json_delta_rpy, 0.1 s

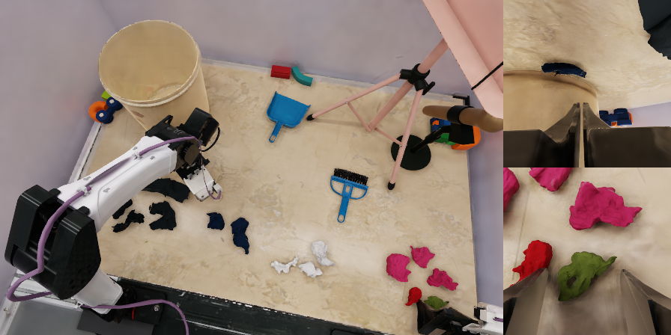R 127 -450 22, 83 -2 -56, -4 -100 -4, 70. L 388 263 66, 19 26 -95, -78 62 1, 1. Camera 147 10 755, 32 6 -94, 19 -98 0

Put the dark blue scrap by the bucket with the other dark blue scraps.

{"right": {"grip": 0.78}, "left": {"position": {"x": 0.8, "y": 0.9, "z": -0.2}, "grip": 0.01}}
